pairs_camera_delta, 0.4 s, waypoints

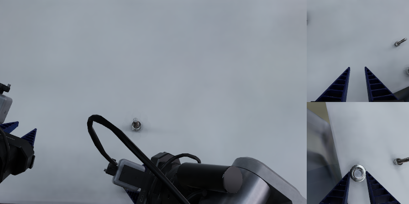R -40 151 832, -60 4 80, 30 -91 27, 35. L -230 47 783, 23 -35 91, 93 35 -10, 34. Camera 893, 0 -28 -96

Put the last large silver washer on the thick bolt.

R: position x=+1 y=+6 z=+20 rotation rx=+0.0 ry=-0.2 rz=-0.5 grip=+17 | L: position x=+0 y=+0 z=+0 rotation rx=+0.0 ry=+0.0 rz=+0.0
